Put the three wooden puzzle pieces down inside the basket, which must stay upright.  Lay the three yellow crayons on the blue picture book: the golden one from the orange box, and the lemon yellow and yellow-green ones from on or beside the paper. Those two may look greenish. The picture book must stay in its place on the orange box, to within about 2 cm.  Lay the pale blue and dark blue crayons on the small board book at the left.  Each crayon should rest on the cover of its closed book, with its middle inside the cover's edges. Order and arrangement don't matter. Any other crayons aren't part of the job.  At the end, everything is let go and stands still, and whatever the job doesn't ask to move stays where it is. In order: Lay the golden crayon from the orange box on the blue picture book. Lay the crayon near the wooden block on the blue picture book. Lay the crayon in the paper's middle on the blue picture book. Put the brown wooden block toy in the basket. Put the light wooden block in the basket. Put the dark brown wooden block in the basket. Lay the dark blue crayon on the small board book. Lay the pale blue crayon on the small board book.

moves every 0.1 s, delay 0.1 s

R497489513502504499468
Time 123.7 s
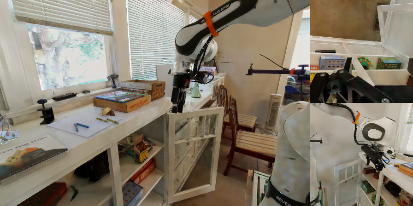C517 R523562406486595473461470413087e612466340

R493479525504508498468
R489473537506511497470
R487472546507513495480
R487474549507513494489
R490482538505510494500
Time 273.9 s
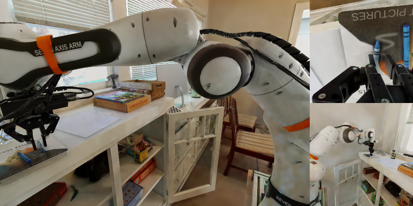C517 R405566358491599509430500428023e530506341

R505442494500500500540
R503437494500500500540
R501456497500500500540e481536507
R497477499501500500540
R492497499500500500540
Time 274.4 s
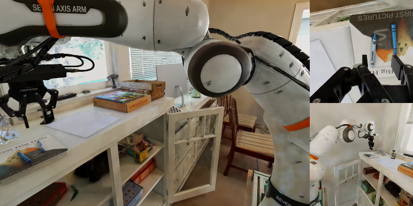C517 R409545357492599509430501428051e530506342

R490509498500500500536
R490511497500500500527e487526502
R492509496500500500518e490520501
R494505495499500500509e493515501
R494501497e495511500
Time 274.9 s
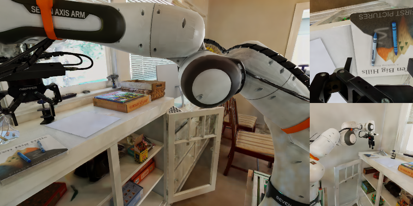C517 R408549357494599508431502428087e527512343

R493495499e497506499
R493489498501501504500e500501498
R494484497501501504500e502496497
R496484497501501503500
R497489497
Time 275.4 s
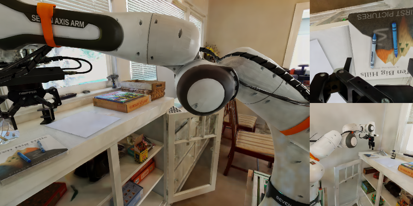C517 R406548357492599508431500428087e525516344

R499496498e503492496
R500502498e503492497
R500504498e503492497
R500503500e504492498
Re504491498
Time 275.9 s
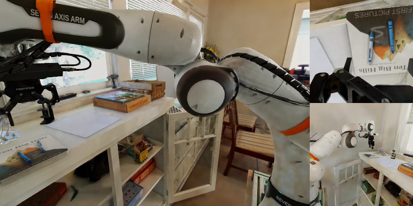C517 R406547356491599509430500429087e525516344

Re504490498
Re504490498
Re504490498
Re504490499
Re504490499
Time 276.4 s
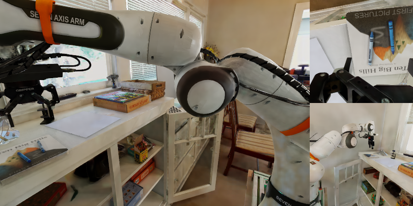C517 R406548356492599509430501428087e525516343

Re504490499
Re504490498
Re504490498
R500498499e504490497
Re504490497
Re504490497
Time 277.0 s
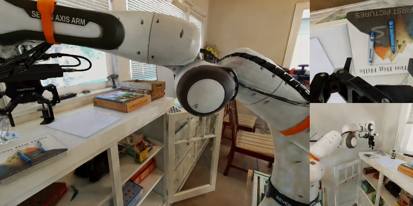C517 R406547356491599509430500429087e525516344

Re504490497
Re504490497
Re504491497
R500501498e504491497
R500502498e504491498
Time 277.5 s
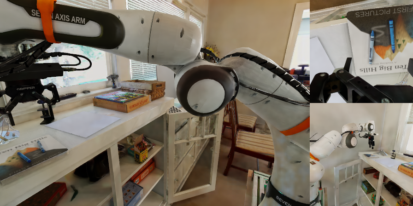C517 R406547356491599509430500429087e525516344

Re504491498
Re504491498
Re504491498
Re504491498
Re504491498
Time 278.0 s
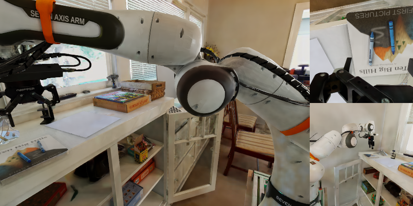C517 R406548356492599509430500429087e525516344

R499499502e504491499
R499499504e504492499
R499499504e503492499
R500500503e503493499
Re503494499
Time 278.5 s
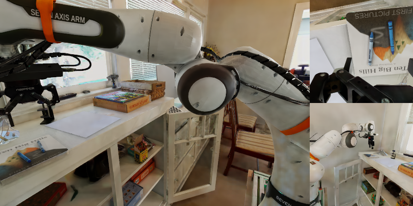C517 R406547356492599509430500429087e525515343

Re503494498
Re502494498
Re502495498
Re502495498
Re502495498
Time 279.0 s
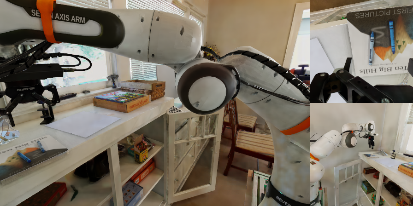C517 R406547357492599509430501429087e525515344

Re502495498
R499500497e502495498
R499500497e502495498
R499500498e502495498
Re502495498
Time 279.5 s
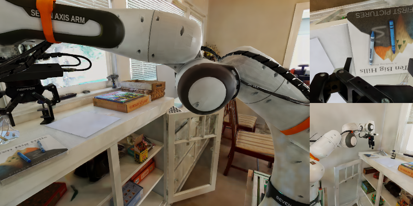C517 R406547356492599509430501429087e525515343

Re502495499
Re502495499
Re502495499
Re502495499
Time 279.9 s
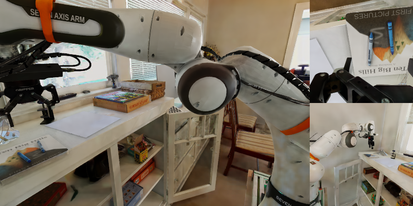C517 R406547356492599509430500428087e525515343

done
